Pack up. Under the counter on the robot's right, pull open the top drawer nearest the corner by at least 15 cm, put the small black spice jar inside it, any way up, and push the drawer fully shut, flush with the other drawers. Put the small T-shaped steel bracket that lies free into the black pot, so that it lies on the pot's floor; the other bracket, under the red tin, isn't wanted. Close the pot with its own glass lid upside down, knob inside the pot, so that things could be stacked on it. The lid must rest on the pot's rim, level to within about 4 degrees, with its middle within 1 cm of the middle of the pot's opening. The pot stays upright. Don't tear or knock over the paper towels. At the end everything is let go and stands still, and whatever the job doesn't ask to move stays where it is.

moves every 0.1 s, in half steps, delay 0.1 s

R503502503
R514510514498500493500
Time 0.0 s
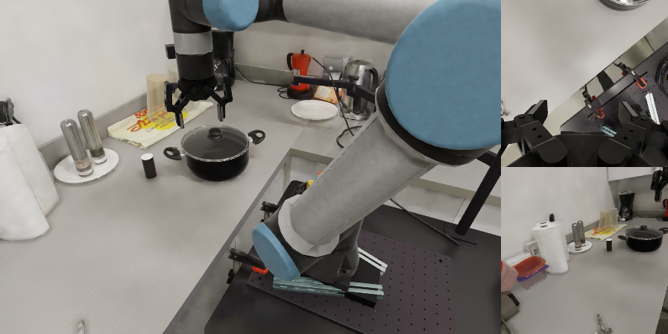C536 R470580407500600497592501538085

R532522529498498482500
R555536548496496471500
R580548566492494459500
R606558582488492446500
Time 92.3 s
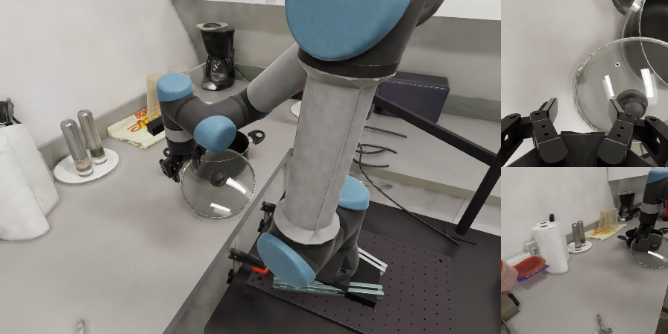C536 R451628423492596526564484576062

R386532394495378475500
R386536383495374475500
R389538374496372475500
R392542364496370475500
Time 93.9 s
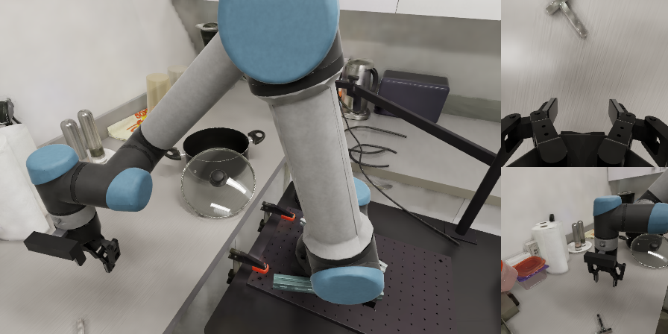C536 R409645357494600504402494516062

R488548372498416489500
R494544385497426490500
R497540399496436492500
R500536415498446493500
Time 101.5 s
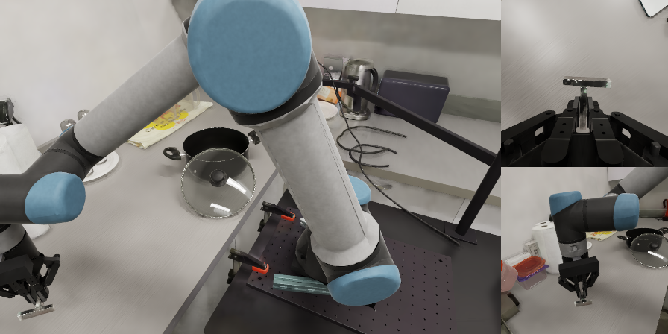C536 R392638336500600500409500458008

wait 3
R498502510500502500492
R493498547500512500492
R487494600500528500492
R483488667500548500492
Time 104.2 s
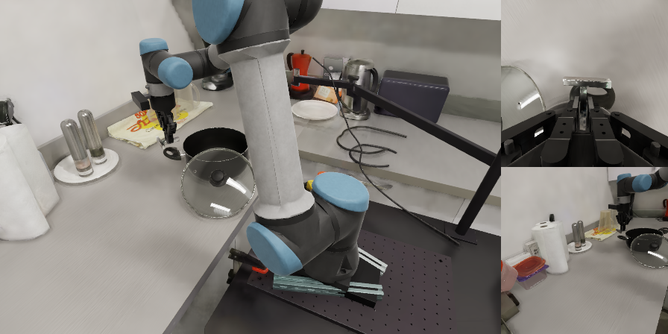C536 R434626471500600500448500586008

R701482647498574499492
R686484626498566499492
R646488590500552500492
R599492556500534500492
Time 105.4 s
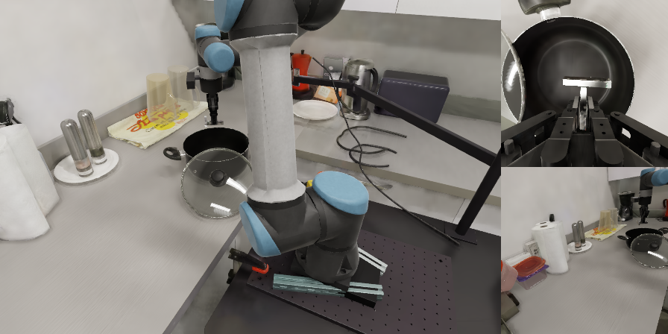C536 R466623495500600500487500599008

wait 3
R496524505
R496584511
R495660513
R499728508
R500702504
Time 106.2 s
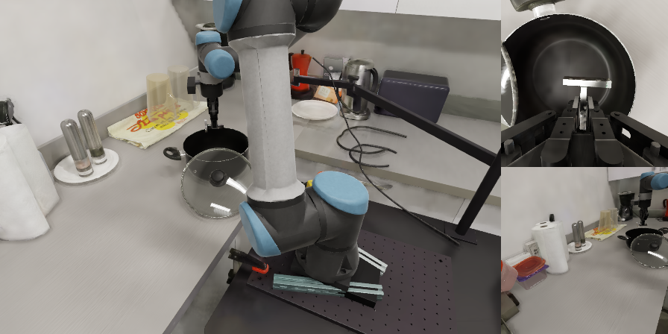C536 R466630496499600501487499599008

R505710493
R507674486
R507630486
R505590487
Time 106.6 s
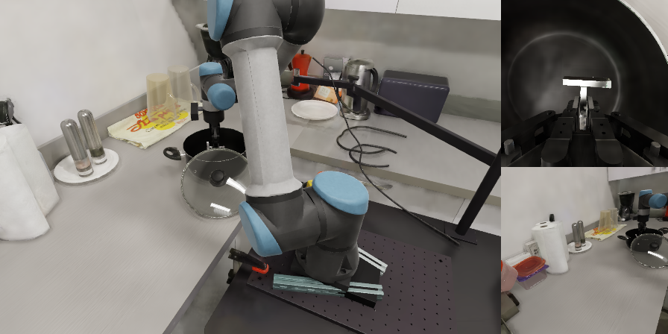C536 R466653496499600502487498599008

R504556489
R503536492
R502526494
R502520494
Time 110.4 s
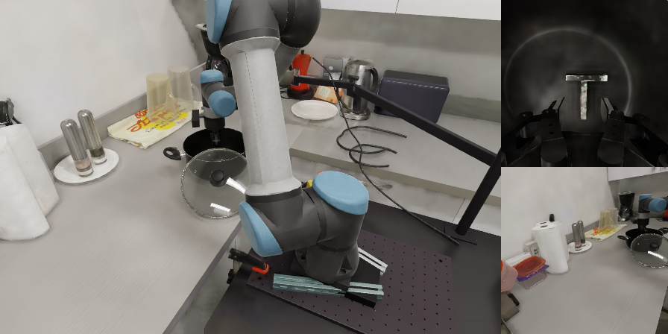C536 R466657495500600500487500599044

R499464504472500496500
R499448502463500495500
R501436498457500495500
R501430492457502495500
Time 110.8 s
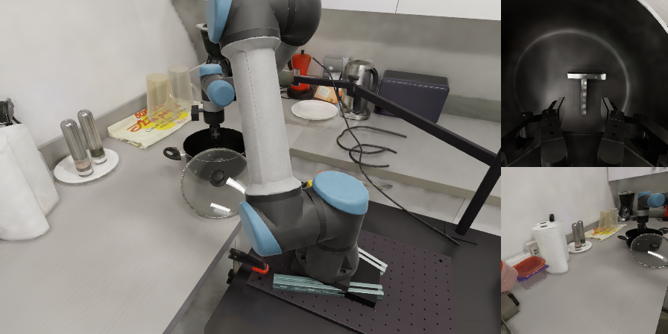C536 R466652496501600490487510599044

R502432488459502495500
R502448488467502496500
R502468490475500497500
R503488492484500498500
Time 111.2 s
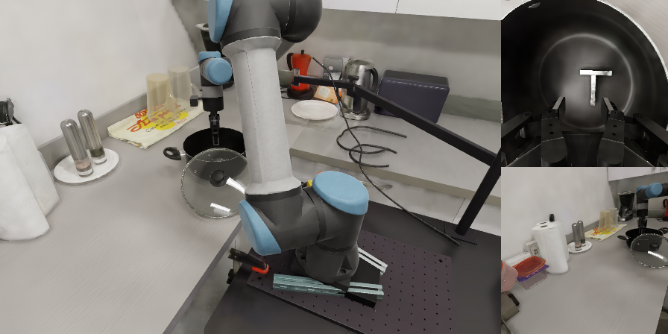C536 R466642495503597475488525596044

R502502494490500498500
R501510496494500498500
R501514496
R501514496
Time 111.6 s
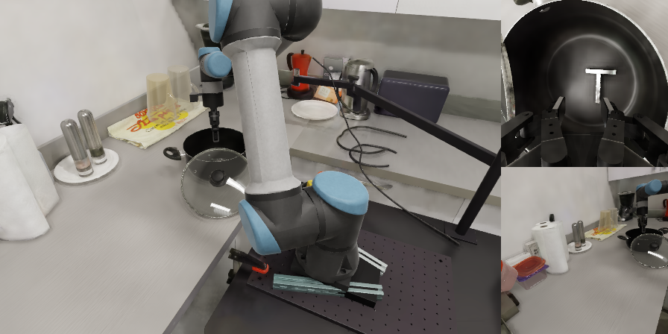C536 R466640495503596471488529595044

R501514496
R501512498
R501508498
hold
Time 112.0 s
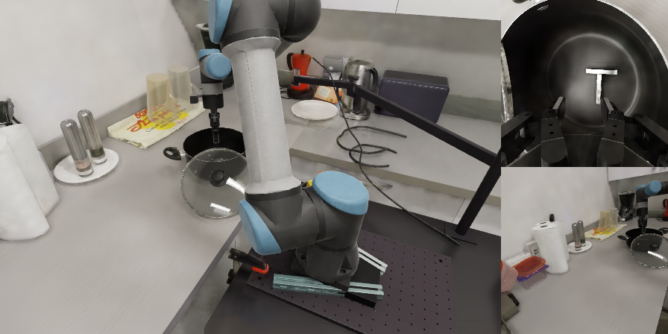C536 R467641494504595470488530595044

hold
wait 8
R499496497497500501500
R499496491489500500500
R501496481477498498500
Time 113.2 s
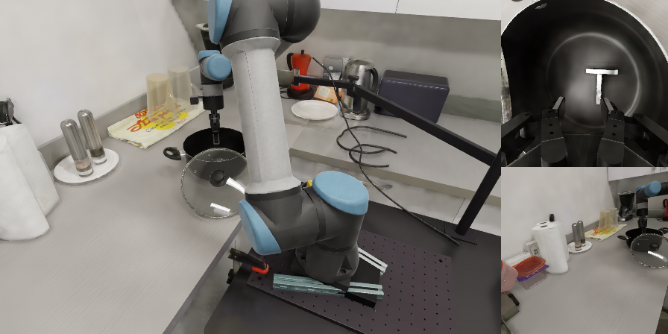C536 R467642494504595469488531594044

R502494471465498496500
R505494459452498493500
R508488450439500492500
R508478443431500491500
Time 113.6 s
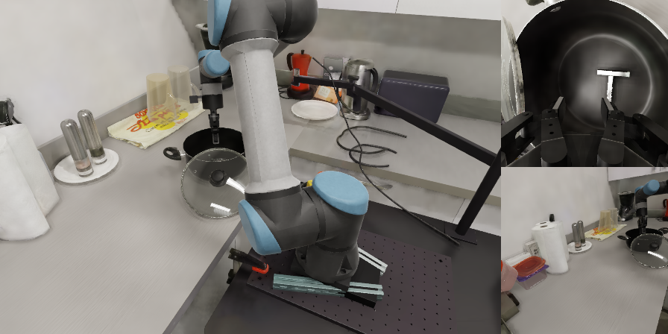C536 R467641491506591458488542590044

R510466440427502490500
R509454441424502491500
R508446445429502491500
R507442453434504493500
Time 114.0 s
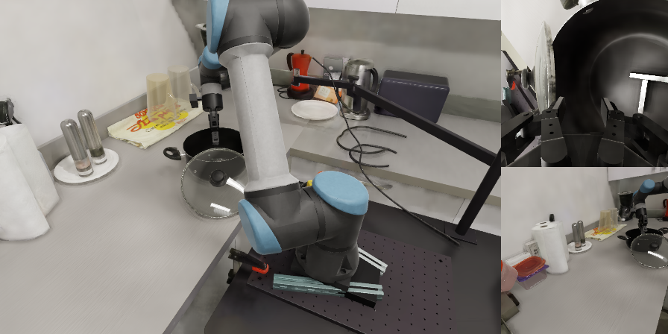C536 R467637483509574434490567574044

R506448462444504494500
R503460474457504495500
R502474484472502496500
R503488492482502497500
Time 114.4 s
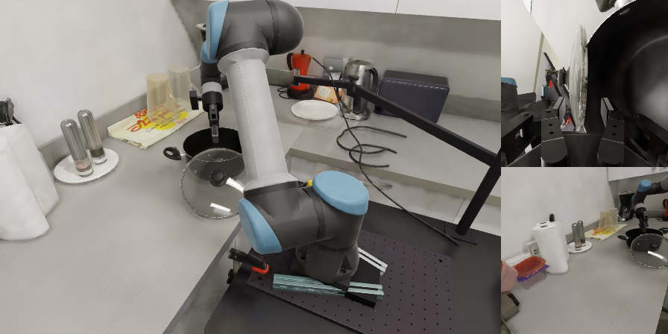C536 R468630478510557418493582556044

R501496498490502498500
R502502501
R501506503
R501506503
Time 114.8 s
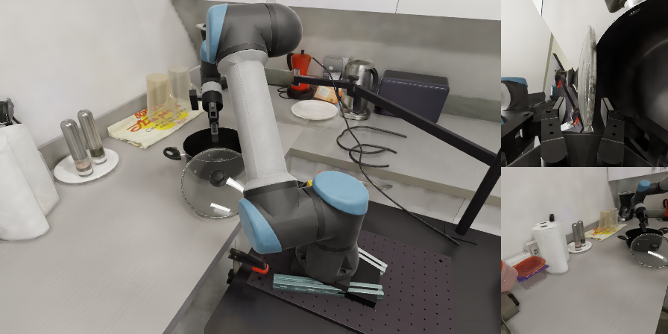C536 R468628477510552415494585552044

R501506503
R502506501
R502504501
hold
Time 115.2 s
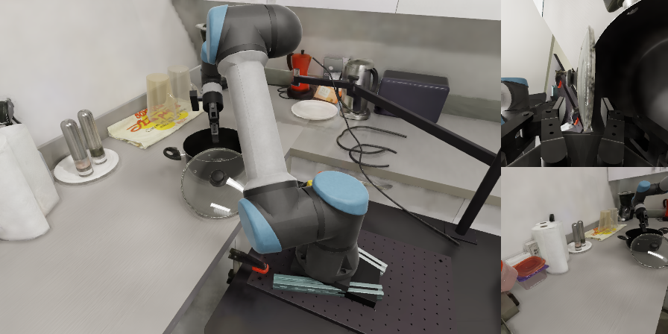C536 R468628477510551415494586551044

hold
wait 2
R501510485
R505534453
R509556418
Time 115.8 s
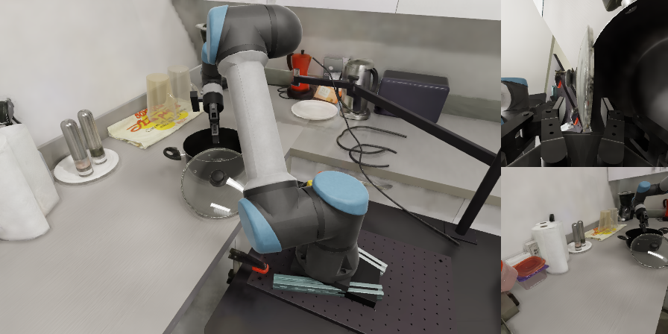C536 R468630477510551415495586551044

R509556407
R507540424
R502522448
R500506472
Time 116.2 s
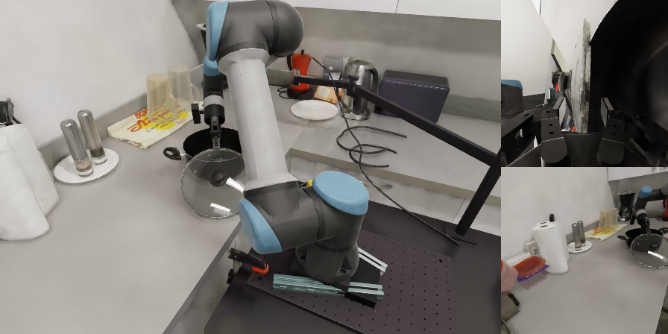C536 R470637468510550414495586550044

R499496487
R498490495
R497490501
R499490504
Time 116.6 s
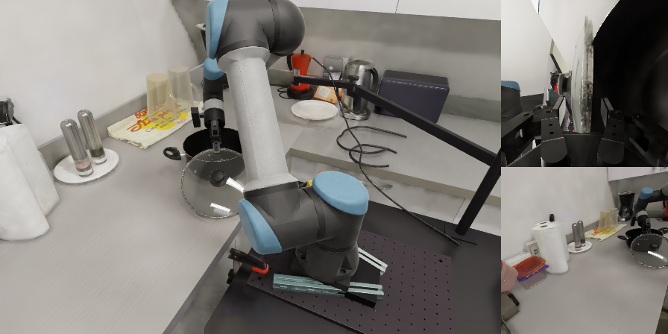C536 R470638465510551414495586551044

R498494506
R498496506
R500498506
hold
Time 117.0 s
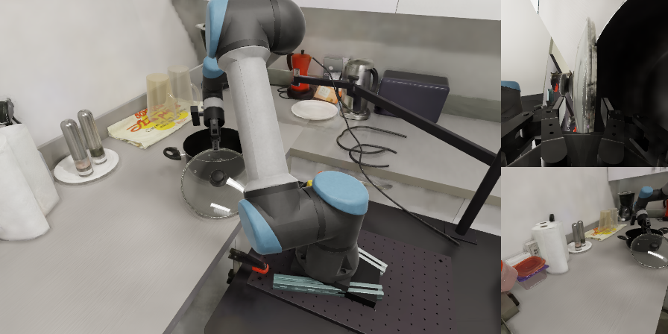C536 R470637465510552415494586551044

hold
R500504500
R501506498
R501506498
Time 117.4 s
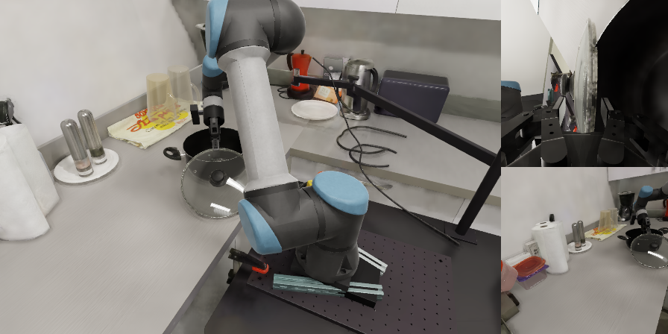C536 R469636465510552415494586551044

R501506498
R501506498
R501506498
R501506498
R501504498
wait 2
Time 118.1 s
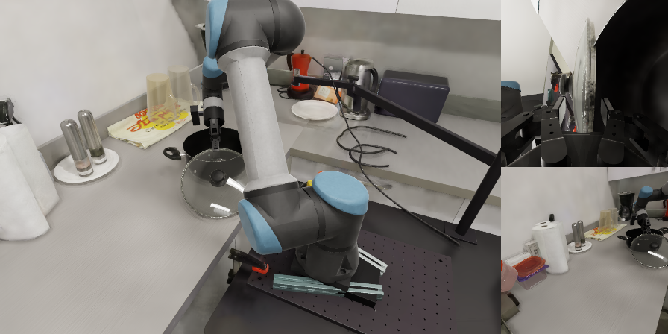C536 R469637465510551415494586551044

hold
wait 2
R500498500500500500460
R500498500500500500460
R500498500500500500460
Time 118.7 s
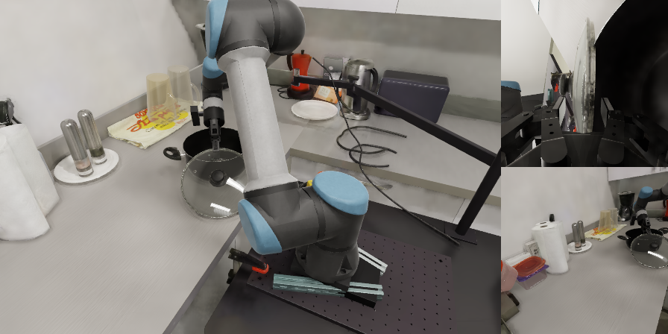C536 R469637465510551415494586551044

hold
R500498500500500500470
R500500500500500500483
R499500502502500501482
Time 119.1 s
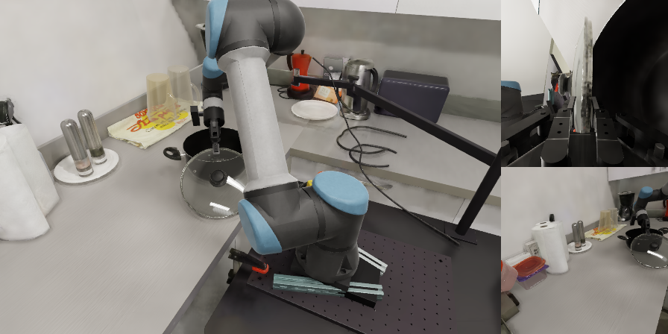C536 R470637465510551415495586551018

R499500502502500501482
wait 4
R500486500
R500474500
R501462498
R501452498
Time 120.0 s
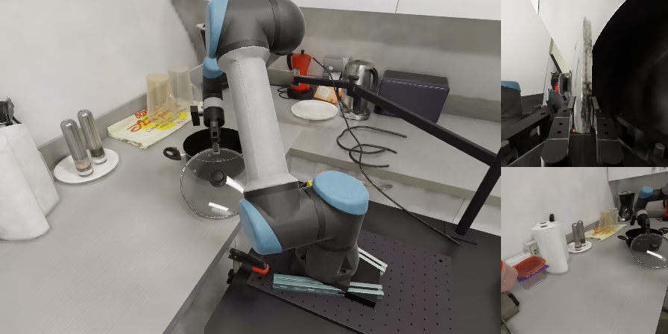C536 R470637465510551415494586551017

R501448498500498500490
R500444500
R500442500
R500442500502498501486
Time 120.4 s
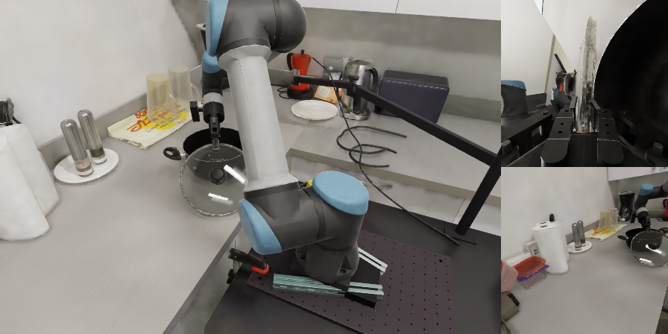C536 R470632465510551414494586551013

R500452500502498501487
R500452500502498501489
R500452500504498501490
R500448500504498501490
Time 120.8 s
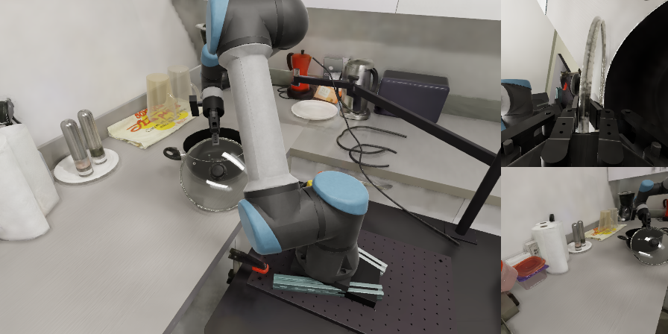C536 R470627464510551415494586551010

R500444500504498501490
R498454499
R499452497
R499450497504500500491
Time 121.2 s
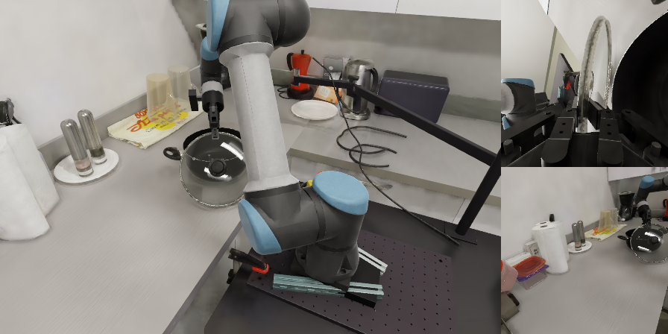C536 R470622465510552415493585552010

R499446497
R499442497506500500491
R499452497
R499450497506500500491
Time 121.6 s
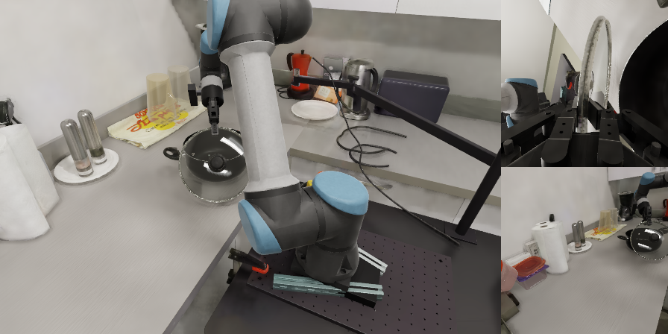C536 R470618465510553416493585553010

R498450499508500501491
R498446499508500501491
R498442499511500500491
R499452497508500501491
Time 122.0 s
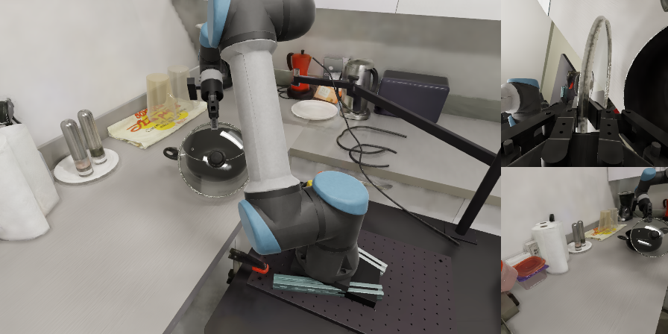C536 R470613465510556417493583555010

R499450497508500501491
R499450497508500501491
R501446498509502499491
R500442500511502500491
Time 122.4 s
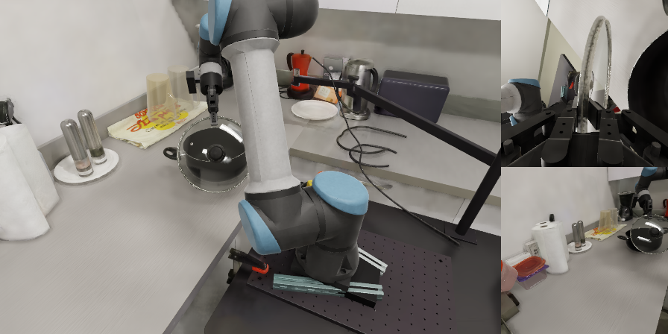C536 R470608465509558419493581558010

R501452498509502499491
R498450499508500501491
R499450497508500501491
R499446497508500501491
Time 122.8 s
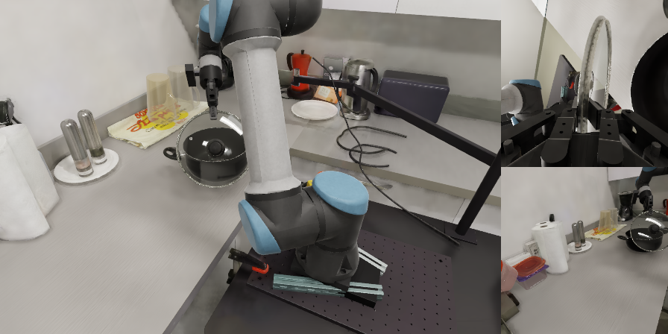C536 R469603465509561421493579561010

R499442497510500502491
R499452497508500501491
R499450497511502500491
R499450497511502500491
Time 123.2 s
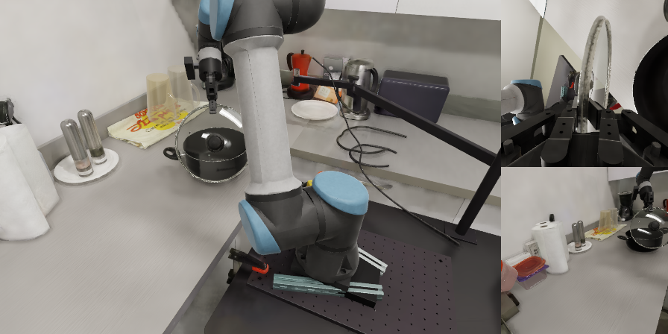C536 R469599465508564423493577563010

R499446497513502500491
R499442497515502501491
R499452497513502500491
R497452497519502501491
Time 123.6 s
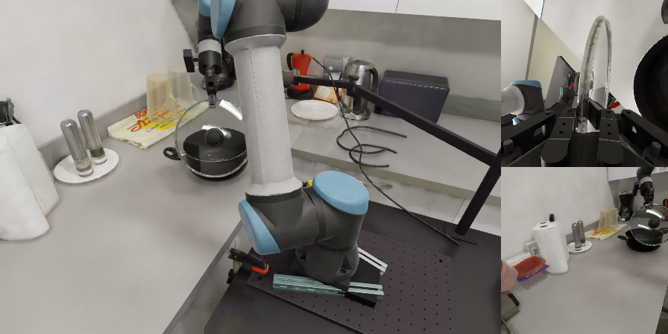C536 R469594466507567426494574567010

R498452495525502501491
R496448494532504501491
R498454495529504502491
R496452492533504502491
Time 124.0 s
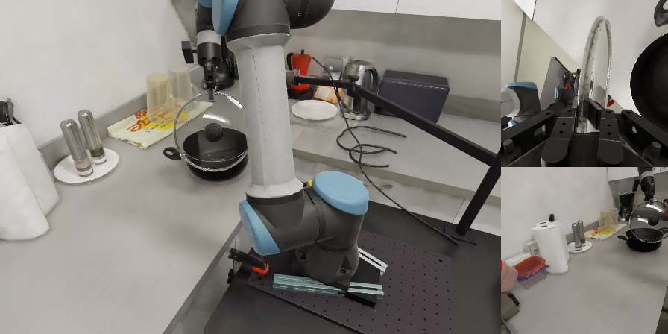C536 R469589466506574433494568573010

R496452492537504503491
R496452492540506502491
R495448492544506501491
R495448492546506502491
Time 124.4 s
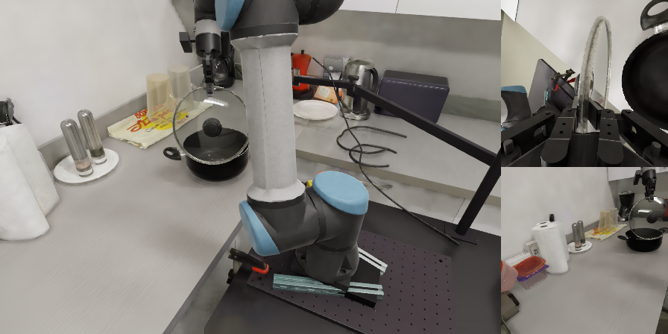C536 R468584466504583444495556583010

R495448492544506501491
R495454492551506502491
R493460491557508502491
R493478491561508501491
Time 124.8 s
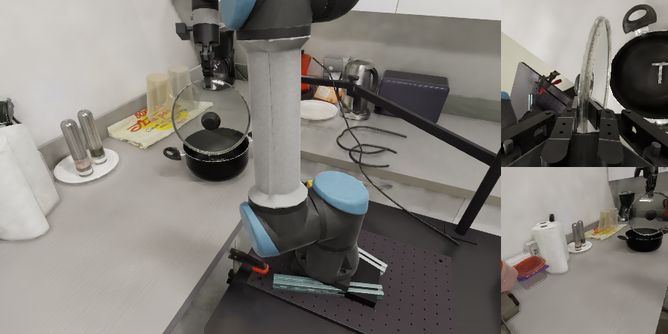C536 R468579465502592461497539592010

R492494488566508501491
R492508488568508500491
R492516488569508498491
R492522488571508499491
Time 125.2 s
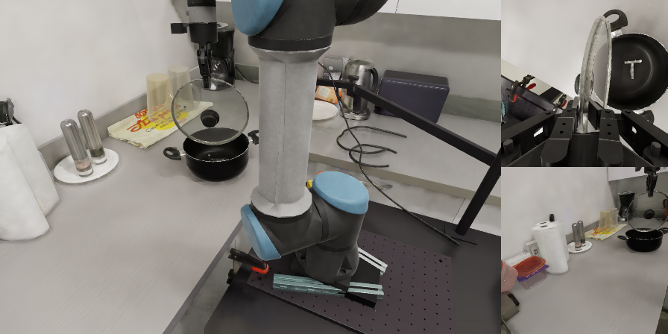C536 R467579465501599486500514599009

R492524488571508499491
R492524488571508499491
R492524488571508499491
R493526491566508499491
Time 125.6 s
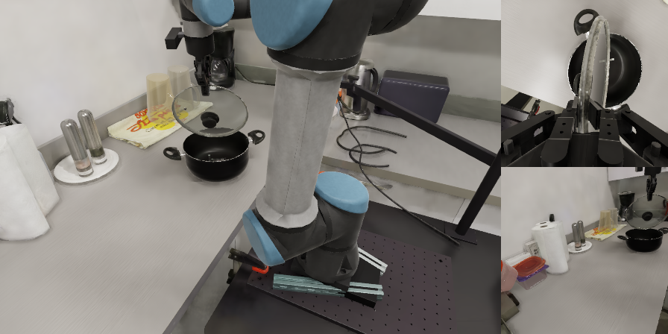C536 R465583464502599515503485599009

R493530491560508499491
R495530492554506499491
R496532494548506498490
R498534495546506498490
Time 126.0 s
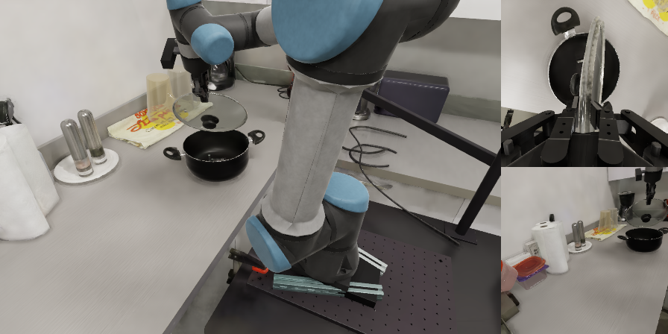C536 R464587463504592539506460592010

R500536496543504499490
R499534497537504499490
R499538497535504498490
R499542497536504496490
